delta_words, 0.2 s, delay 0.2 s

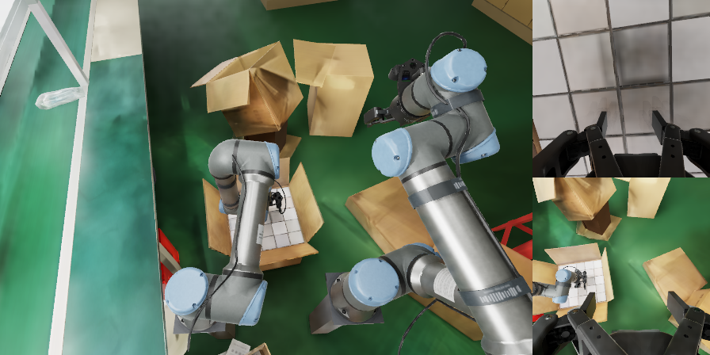R 334 564 567, -1 88 47, 100 -1 5, 88. L -18 1368 696, -1 100 6, 10 7 -99, 58. Camera 1725, 0 83 56, 100 0 0

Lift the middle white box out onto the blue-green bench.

L right 2 down 10 near 18 tipnear 2 ccw 6 tipright 1 close 1
